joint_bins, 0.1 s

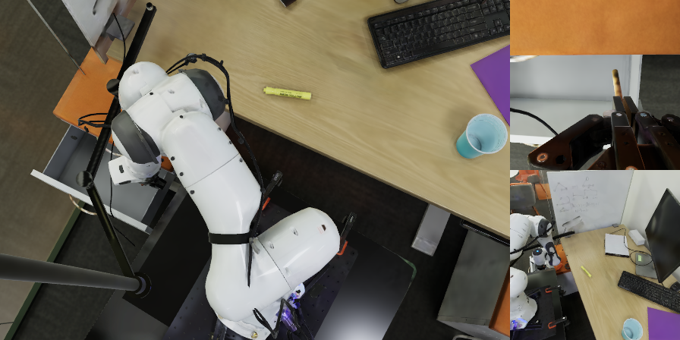R joints 64 74 4 -98 -136 187 18, 439 -66 531, 14 10 -99, -99 -2 -14, 7. Camera -2 66 2156, 11 -19 -98, -87 -49 0

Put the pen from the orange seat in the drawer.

129 133 133 132 128 115 129 1
